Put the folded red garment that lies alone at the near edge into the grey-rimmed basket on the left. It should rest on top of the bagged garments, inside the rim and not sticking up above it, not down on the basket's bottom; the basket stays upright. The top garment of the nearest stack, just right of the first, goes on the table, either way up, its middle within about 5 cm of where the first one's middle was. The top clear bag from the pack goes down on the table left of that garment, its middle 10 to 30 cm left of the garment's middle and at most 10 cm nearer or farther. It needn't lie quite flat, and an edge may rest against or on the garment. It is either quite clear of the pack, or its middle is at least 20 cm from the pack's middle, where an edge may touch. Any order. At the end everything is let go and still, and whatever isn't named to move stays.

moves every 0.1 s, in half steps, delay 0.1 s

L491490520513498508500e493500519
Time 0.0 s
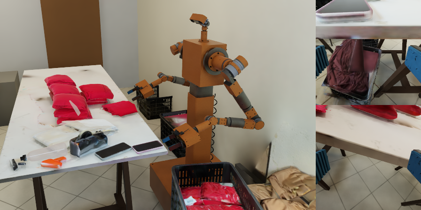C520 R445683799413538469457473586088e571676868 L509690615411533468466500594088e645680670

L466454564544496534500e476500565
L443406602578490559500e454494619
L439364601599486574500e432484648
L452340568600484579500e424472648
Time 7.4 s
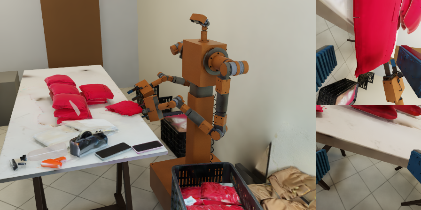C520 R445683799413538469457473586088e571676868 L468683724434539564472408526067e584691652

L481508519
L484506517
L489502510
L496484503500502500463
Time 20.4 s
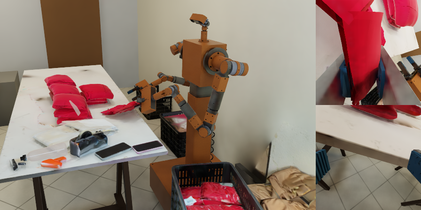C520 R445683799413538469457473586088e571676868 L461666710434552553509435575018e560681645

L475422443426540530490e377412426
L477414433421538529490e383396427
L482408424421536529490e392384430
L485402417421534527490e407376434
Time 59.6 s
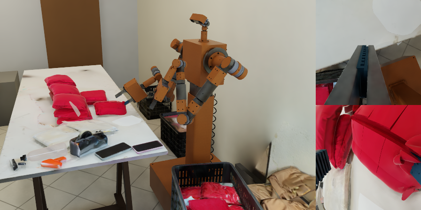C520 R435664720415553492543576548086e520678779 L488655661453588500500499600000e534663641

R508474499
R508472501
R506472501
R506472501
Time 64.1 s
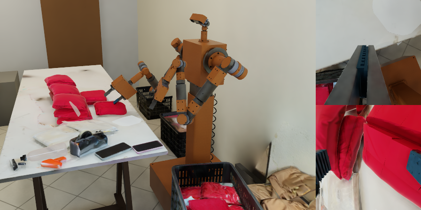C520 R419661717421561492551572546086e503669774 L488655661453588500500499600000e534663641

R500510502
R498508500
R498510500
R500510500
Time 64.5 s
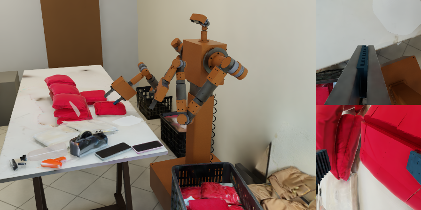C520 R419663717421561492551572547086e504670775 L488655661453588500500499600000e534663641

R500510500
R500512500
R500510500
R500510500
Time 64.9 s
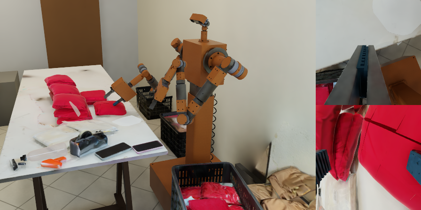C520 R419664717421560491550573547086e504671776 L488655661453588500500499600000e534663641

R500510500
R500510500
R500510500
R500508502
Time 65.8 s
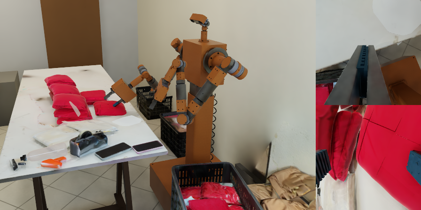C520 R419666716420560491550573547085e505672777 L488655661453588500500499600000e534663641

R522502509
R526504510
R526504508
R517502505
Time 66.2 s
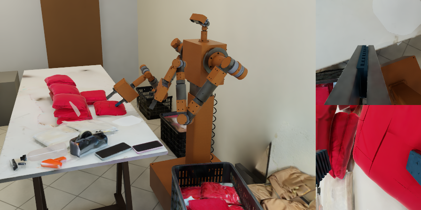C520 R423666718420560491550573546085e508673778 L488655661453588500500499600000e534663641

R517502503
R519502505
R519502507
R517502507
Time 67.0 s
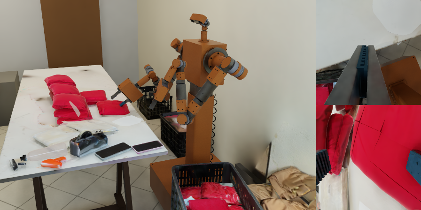C520 R429667721420560492550573546085e512676779 L488655661453588500500499600000e534663641

R511500504
R511500504
R509502503
R509502503
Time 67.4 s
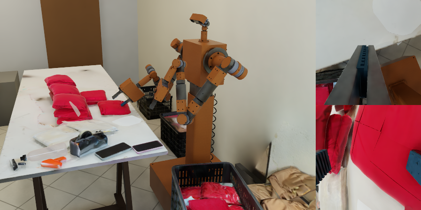C520 R431667722420560492550573546085e513676780 L488655661453588500500499600000e534663641

R509502503
R511502502
R511502504
R509502503
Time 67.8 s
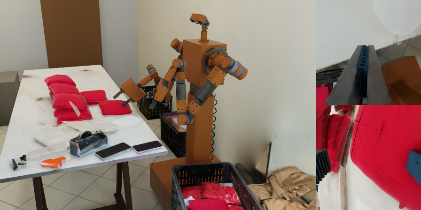C520 R433667722420560492550573546085e514677780 L488655661453588500500499600000e534663641

R509502503
R511500504
R511500502
R504502501
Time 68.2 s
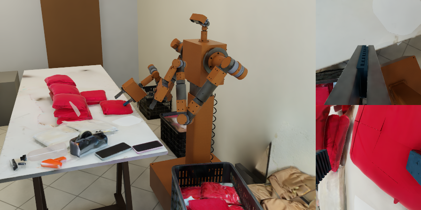C520 R435667723421560492550573546085e515677780 L488655661453588500500499600000e534663641

hold
hold
hold
hold
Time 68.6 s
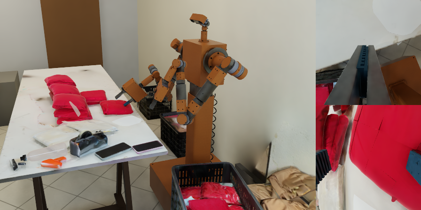C520 R436667723421560492551573547085e516678780 L488655661453588500500499600000e534663641

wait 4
R511502502
R519504507
R524504508
R526504508
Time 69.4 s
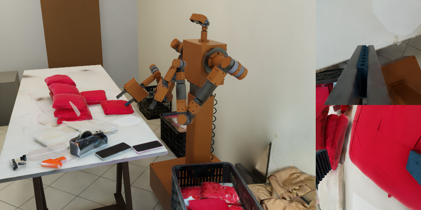C520 R439667724420560491550573546085e517678781 L488655661453588500500499600000e534663641

R519502505
R509490503
R505478503
R504472501
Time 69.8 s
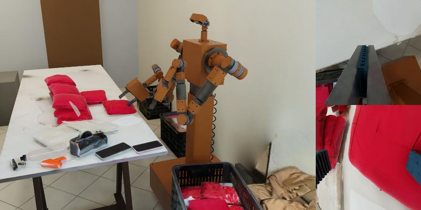C520 R442666725421561492551572547085e518679780 L488655661453588500500499600000e534663641

R502470500
R502470500
R502480500
R502482502
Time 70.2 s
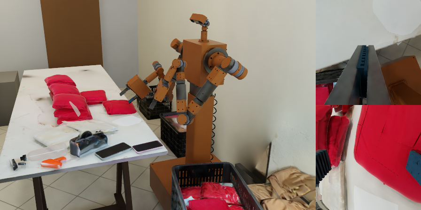C520 R443662725422561491551572547085e517677778 L488655661453588500500499600000e534663641

R505476503
R506472501
R506470501
R506470501
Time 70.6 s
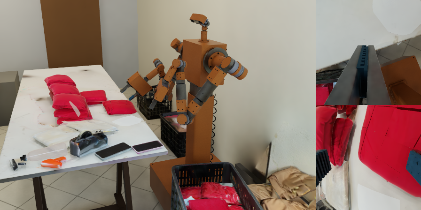C520 R445656725422561491551572547085e516675775 L488655661453588500500499600000e534663641

R504480499
R500492500
Re488498502
Re488498502
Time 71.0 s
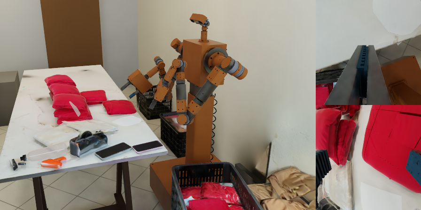C520 R445653726422561492551572547085e515673773 L488655661453588500500499600000e534663641

hold
hold
hold
hold
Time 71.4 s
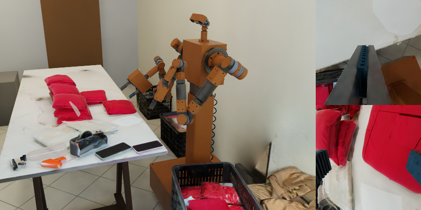C520 R445653726421561492551572547085e514673773 L488655661453588500500499600000e534663641

hold
hold
hold
hold
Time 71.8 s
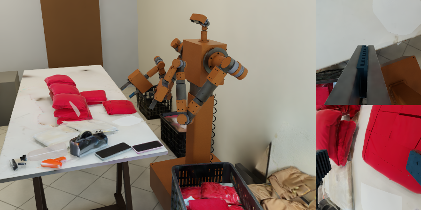C520 R445653726421561492551572547085e514673773 L488655661453588500500499600000e534663641

hold
hold
hold
hold
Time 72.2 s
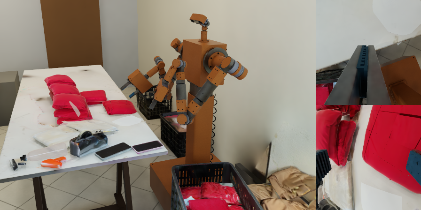C520 R445653726421561492551572547085e514673773 L488655661453588500500499600000e534663641

hold
hold
hold
hold
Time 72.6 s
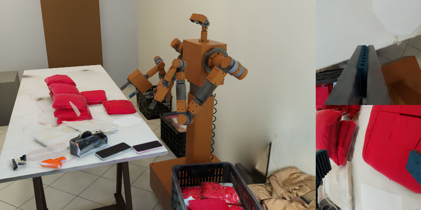C520 R445653726421561492551572547085e514673773 L488655661453588500500499600000e534663641

done
